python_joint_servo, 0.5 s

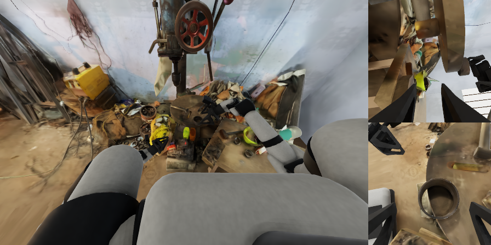R joints -10 32 -15 -124 -8 42 -74, 522 -46 327, 13 73 -67, 98 -19 -1, 89. L joints 21 50 -5 -103 99 26 -37, 458 180 188, 73 -68 0, -11 -12 99, 30. Torso joints 440. Base. Camera 64 61 756, 69 1 -72, 1 -100 0
right.servo_j([-0.171, 0.566, -0.253, -2.160, -0.146, 0.737, -1.288])
right.gripper.move(0.089)
left.servo_j([0.374, 0.870, -0.096, -1.790, 1.727, 0.450, -0.649])
left.gripper.move(0.030)
torso.move(0.440)
base.move(0.000, 0.000, 0.000)

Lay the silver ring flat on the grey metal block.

right.servo_j([-0.156, 0.496, -0.320, -2.058, -0.202, 0.665, -1.224])
right.gripper.move(0.049)
left.gripper.move(0.029)
